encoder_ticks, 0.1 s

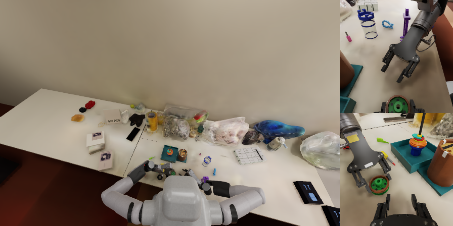R joints 39 65 -104 -115 45 -12 -21, 308 -61 37, 58 67 -47, 75 -66 0, 45. L joints -26 50 63 -100 -21 11 -45, 301 21 27, -3 -77 -64, -100 4 0, 53. Camera -42 72 1269, 65 -1 -76, 0 -100 2
2491,2785,867,736,2564,1907,1805,45,1747,2617,2765,909,1814,2170,1538,53

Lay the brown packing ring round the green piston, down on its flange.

2491,2785,867,736,2564,1907,1805,44,1750,2613,2768,919,1818,2162,1541,48
